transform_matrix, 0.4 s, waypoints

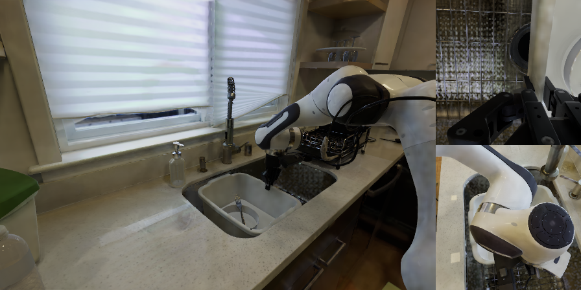R 634 -237 -47, 0 7 -100, -15 99 7, 16. Camera 37 447 473, 79 -51 -34, -54 -84 2
matrix: -0.988 -0.153 -0.003 0.634 -0.153 0.986 0.066 -0.237 -0.007 0.066 -0.998 -0.047; gripper: 0.016

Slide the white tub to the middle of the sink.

matrix: -0.985 -0.170 -0.015 0.641 -0.170 0.982 0.083 -0.303 0.001 0.084 -0.996 -0.046; gripper: 0.000
